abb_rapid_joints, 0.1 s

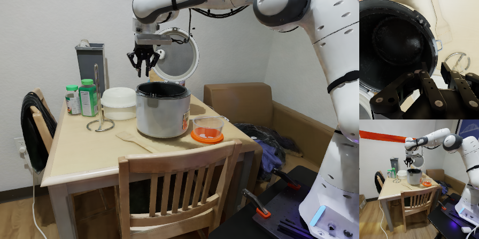R joints 6 35 9 -68 -10 110 30, 748 139 293, 13 -4 -99, 26 96 -1, 29. Camera -63 650 506, 68 -62 -40, -65 -75 5
MoveAbsJ [5.7,35.3,9.3,-67.6,-10.2,109.7,29.7], vmax, fine, tool0;
g_MoveTo 29.4;

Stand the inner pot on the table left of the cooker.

MoveAbsJ [6.4,41.2,9.2,-59.2,-10.5,107.8,29.2], vmax, fine, tool0;
g_MoveTo 29.9;
